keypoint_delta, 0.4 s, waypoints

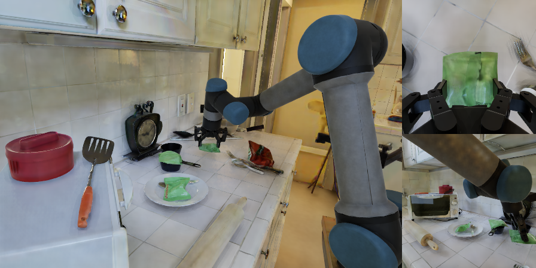R 57 384 1028, -2 94 35, 100 0 6, 62. Camera 461, 2 31 95, 100 -6 0

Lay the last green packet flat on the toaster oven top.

R519480491540501501460501496
